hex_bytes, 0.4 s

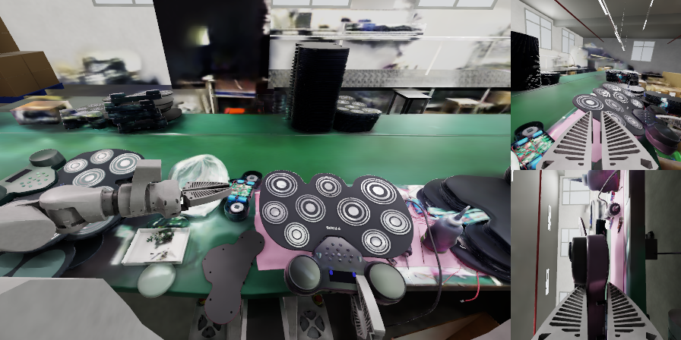R 242 499 229, 12 -6 99, 1 100 6, 34. L -78 364 414, 93 14 34, 35 -10 -93, 13. Base. Camera 558, 0 59 81, 100 -1 0

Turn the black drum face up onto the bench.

7DE8CC8016E67FB816FFF800800800800800800E1B800800800
